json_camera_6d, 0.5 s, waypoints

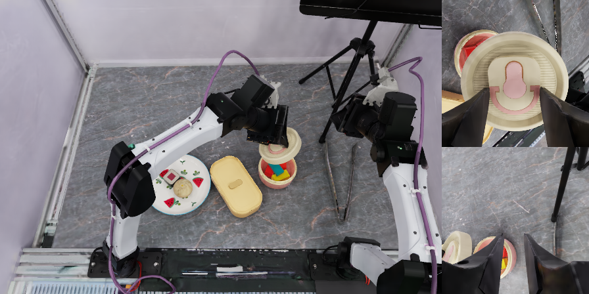R 309 -80 867, -21 -52 83, 94 12 31, 25. L 151 -16 898, 65 14 75, 74 13 -66, 54. Camera 969, -3 -49 -87
{"right": {"position": [0.309, -0.080, 0.867], "rotation": [0.258, -0.847, -0.465, 0.943, 0.116, 0.312], "gripper": 0.025}, "left": {"position": [0.151, -0.016, 0.898], "rotation": [0.193, -0.981, 0.021, 0.739, 0.131, -0.661], "gripper": 0.054}}

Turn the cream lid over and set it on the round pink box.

{"right": {"position": [0.320, -0.061, 0.880], "rotation": [0.215, -0.892, -0.398, 0.962, 0.124, 0.241], "gripper": 0.024}, "left": {"position": [0.167, 0.009, 0.933], "rotation": [0.437, -0.895, -0.090, 0.834, 0.440, -0.332], "gripper": 0.048}}
